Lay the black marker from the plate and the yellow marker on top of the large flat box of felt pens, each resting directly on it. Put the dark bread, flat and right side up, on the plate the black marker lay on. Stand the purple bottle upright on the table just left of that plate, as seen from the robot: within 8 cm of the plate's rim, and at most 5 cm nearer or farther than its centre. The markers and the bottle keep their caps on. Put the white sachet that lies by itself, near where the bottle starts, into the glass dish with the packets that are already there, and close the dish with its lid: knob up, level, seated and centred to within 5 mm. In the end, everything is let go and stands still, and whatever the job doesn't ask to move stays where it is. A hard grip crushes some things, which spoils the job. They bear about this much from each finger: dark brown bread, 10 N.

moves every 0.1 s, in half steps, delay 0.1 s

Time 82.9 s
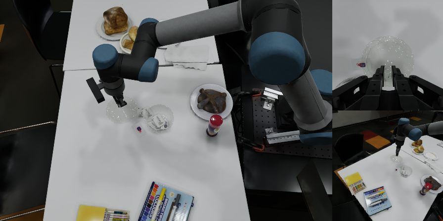C563 R459734377500600500450500587013

R634490474
R645494472
R641498473
R621502478
R580504486
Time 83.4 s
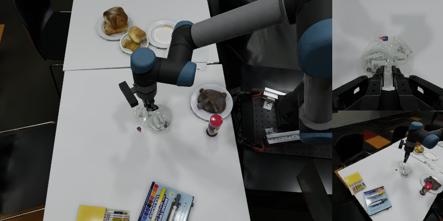C563 R489732371500600500450500587013

R538504494
R511504500
R503504500
R503504500
R503504500
R504506502
R503504500
R503504500
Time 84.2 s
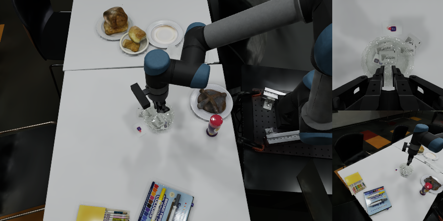C563 R493732371500600500450500587013

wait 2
R500508500
R500516500
R500526500
R501532499
R501526499
R501520499
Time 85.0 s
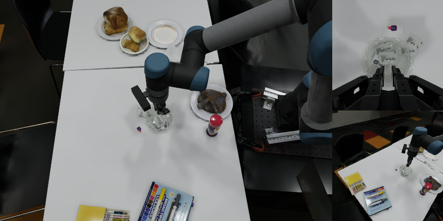C563 R494737371500600500450500587013

R500510500
R500510500
R501504499500500500532
R501504499500500500532
R503500500500500500532
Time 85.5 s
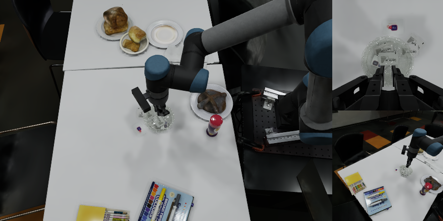C563 R494739371500600500450500587023

R500500500500500500522
R500488500500500500509
R500476500
R500466500
R500464500500500500540
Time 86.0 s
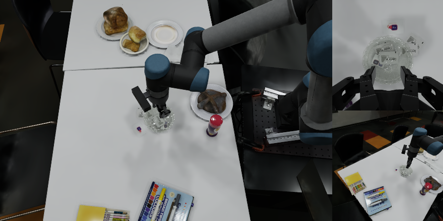C563 R494736371500600500450500587045

R500462500500500500540
R497462500500500500540
R497462500500500500527
R497462500500500500514
R500462500
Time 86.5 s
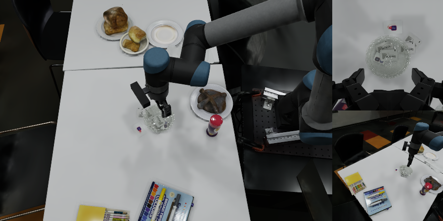C563 R494728371501600500450501587085

R497462500
R497474500
R497486500
R500494500
R500494500
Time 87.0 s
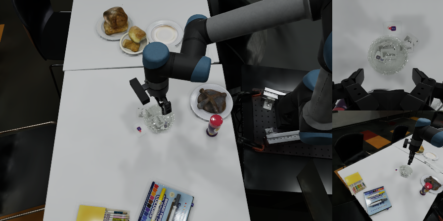C563 R494724371501600500450501587085

R500496500
hold
hold
hold
hold
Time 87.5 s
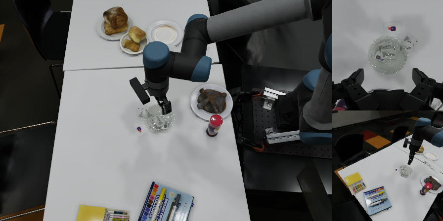C563 R494724371501600500450500587085

hold
hold
hold
hold
hold
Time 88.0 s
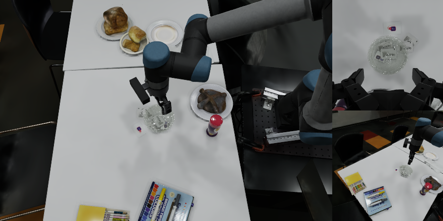C563 R494724371501600500450500587085

hold
hold
hold
hold
hold
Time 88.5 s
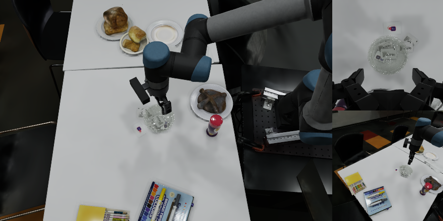C563 R494724371501600500450500587085

done
